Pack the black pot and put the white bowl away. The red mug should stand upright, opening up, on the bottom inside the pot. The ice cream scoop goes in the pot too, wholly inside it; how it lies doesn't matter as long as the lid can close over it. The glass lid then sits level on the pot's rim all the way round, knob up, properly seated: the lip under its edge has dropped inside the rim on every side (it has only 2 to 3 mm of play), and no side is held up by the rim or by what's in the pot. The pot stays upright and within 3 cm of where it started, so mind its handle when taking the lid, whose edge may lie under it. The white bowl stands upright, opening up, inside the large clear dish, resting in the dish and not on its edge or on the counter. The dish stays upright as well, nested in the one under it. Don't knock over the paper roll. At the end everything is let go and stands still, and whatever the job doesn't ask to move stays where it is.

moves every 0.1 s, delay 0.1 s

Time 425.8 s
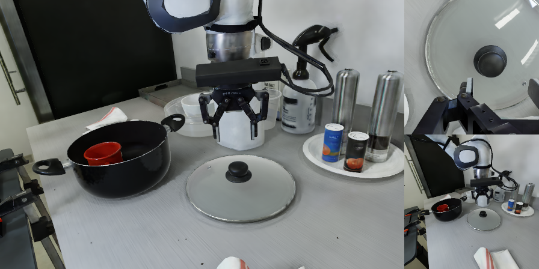C526 R511568376500600501400500509068e410442359

R501500497
R501500497
hold
hold
hold
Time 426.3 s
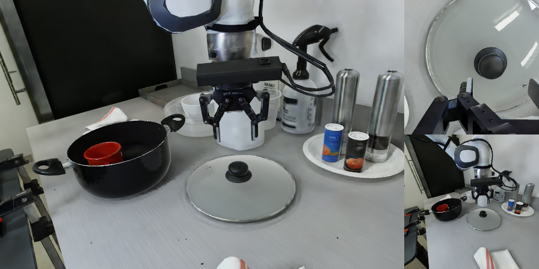C526 R511568375500600500400500509068e410443359

hold
R500508501
R500515501
R501530502
R504541503
R506542503
R508538503
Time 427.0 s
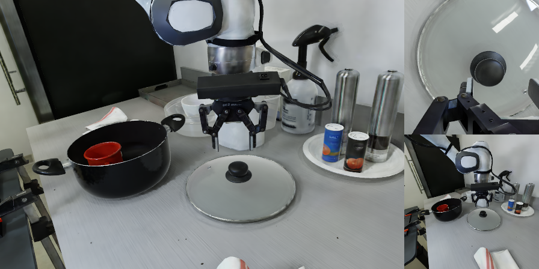C526 R510575375497600499400497509068e413446360

R508531503501500497500
R508524503501500497500
R508519503501500497500
R507517503501500497500
R507511503501500497500
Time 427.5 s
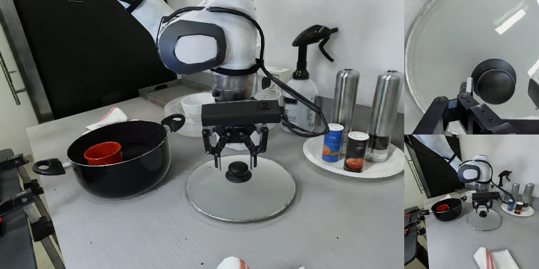C526 R510586375497600499400497508068e417453360

R506507502501500497500
R506503502501500497500
R505501502501500497500
R505500502501500497460
R504500502501500498460
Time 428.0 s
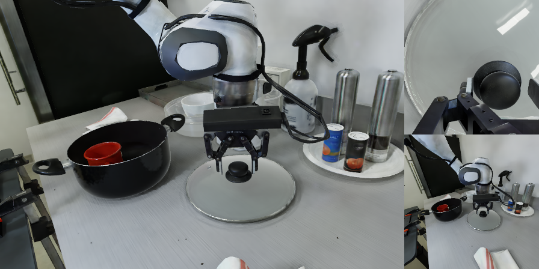C526 R511589376498600499400498508066e418455361

R503501502501500498460
R501501501501500499460
R500501501501500499460
R500501501501500499460
R500501501501500499460
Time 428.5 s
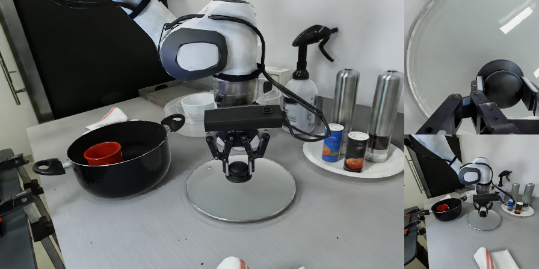C526 R512588376499600499400499508046e418454361

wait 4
R500495501
R499490500
R498480496
R497469491
R496454491
R495441492
R493440495
R489445497
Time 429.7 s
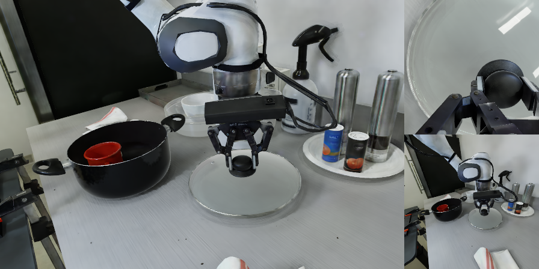C526 R514582374502600500400502510046e416451359

R486460498500499503490
R485473498500499504490
R486481497500499504490
R488484497500499504490
R489484497500499503490
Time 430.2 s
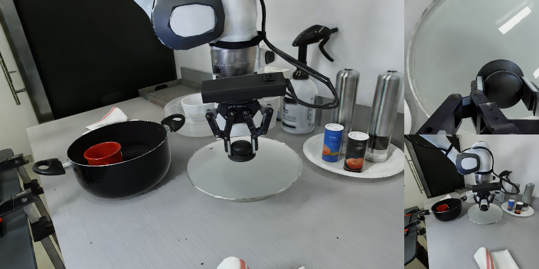C526 R514574374502600500400502510046e413446359

R491483497500499503490
R492483498
R494486499
R496492499
R498498500
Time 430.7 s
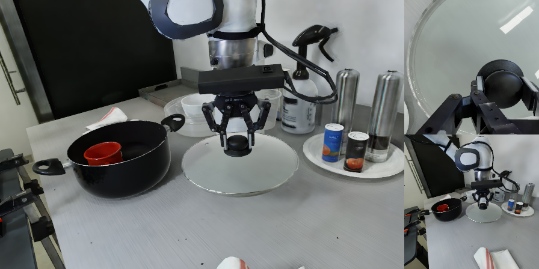C526 R512570374500600500400500509046e411444358

R499503500
R500505500
R502504500
R504502501
R505502501
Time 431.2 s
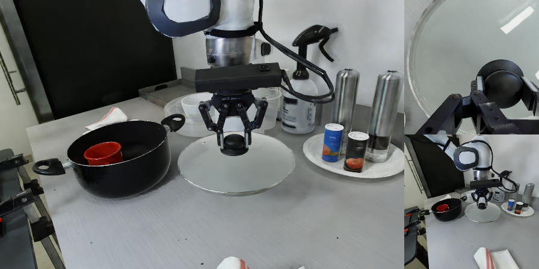C526 R510570373499600500400499509046e411443358

R505502501
R505502501
R505502501
R505502501
R501497502
R496492503
R485477507
R474462510
R463450512
R454443511
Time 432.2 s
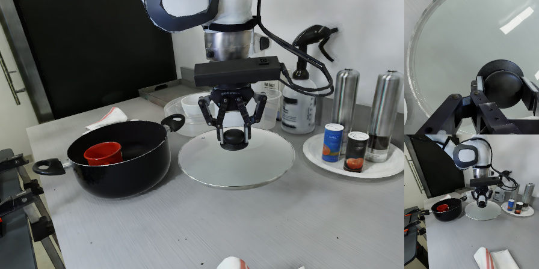C526 R510566375500600501400500508046e409440358

R458451500
R465462489
R473477480499502502490
R478489475499502502490
R470495485
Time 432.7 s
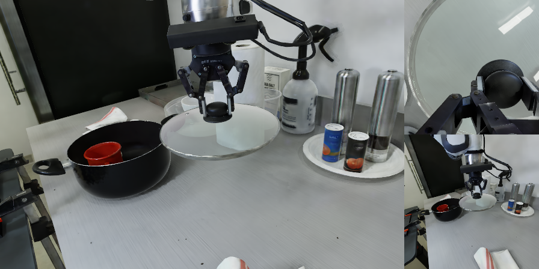C526 R502552376501600501400501507046e398430357

R461497497
R443496515
R429494527
R417492536
R410491538
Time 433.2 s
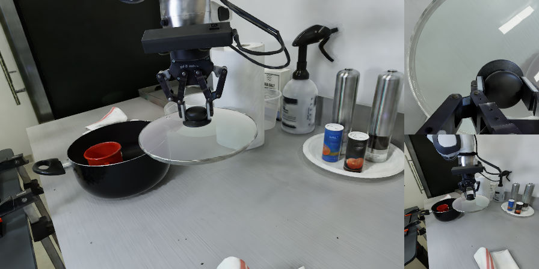C526 R489553378498600501400498507046e392425356

R408490536499502498490
R408490532499503498490
R418492524499503498490
R428494518499503497490
R439497512499503497490
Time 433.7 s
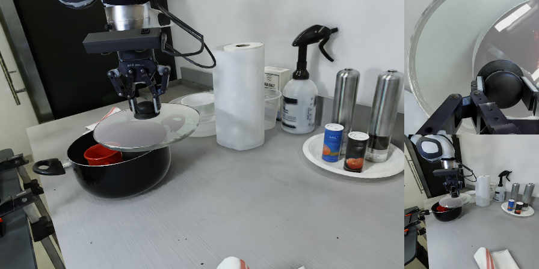C526 R460553394497600501400497506046e376416358

R446500509499502497490
R457500506499502497490
R465499504500502498490
R478497500500503498490
R487495498500503498490
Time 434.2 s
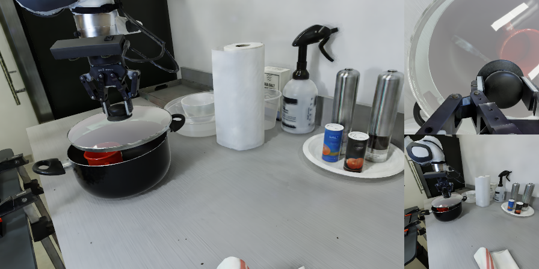C526 R444555399498600500400498506046e367413358

R493494498500503498490
R495494498500503498490
R495494498500503498490
R495494498500502498490
R495495498
